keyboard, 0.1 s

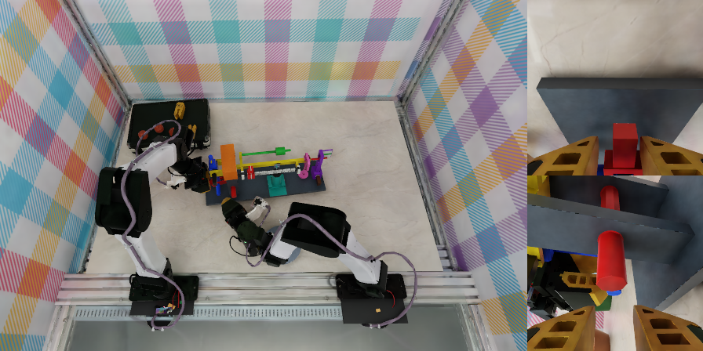R -125 894 415, -52 13 84, 25 97 1, 24. L -200 904 492, 36 93 4, -14 1 99, 26. Camera 960, -1 87 50, 100 1 0

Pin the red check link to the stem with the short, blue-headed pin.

R> d2 r1 s1 l1 L> a3 r7 s1
